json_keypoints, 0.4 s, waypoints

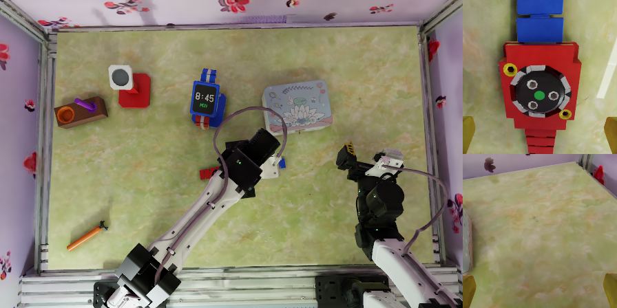R 383 -346 85, 89 -21 -41, -24 -97 -4, 93. L 337 -6 59, 5 -4 -100, -99 -11 -4, 93. Camera 307 20 862, 9 0 -100, -2 -100 0
{"right": {"points": [276.1, -321.0, 134.6, 396.3, -291.0, 87.2, 368.8, -400.6, 83.1]}, "left": {"points": [331.4, -1.0, 178.6, 280.7, -11.6, 56.4, 393.0, 0.4, 61.1]}}

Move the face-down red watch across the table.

{"right": {"points": [276.1, -321.0, 134.7, 396.3, -291.1, 87.3, 368.8, -400.6, 83.2]}, "left": {"points": [338.2, -7.3, 139.9, 280.7, -11.8, 20.4, 393.1, 0.1, 19.3]}}
